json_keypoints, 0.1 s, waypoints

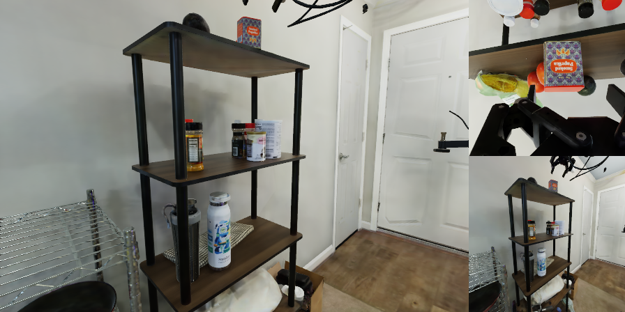R 581 60 441, 78 -21 -59, 26 96 0, 88. Camera 128 545 145, 74 -65 -16, -66 -75 0
{"arm": {"points": [487.8, 85.8, 511.3, 567.2, 8.3, 440.8, 595.7, 112.1, 441.0]}}

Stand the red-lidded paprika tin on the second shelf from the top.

{"arm": {"points": [521.2, 73.5, 483.4, 601.8, -3.9, 414.0, 629.9, 100.0, 414.2]}}
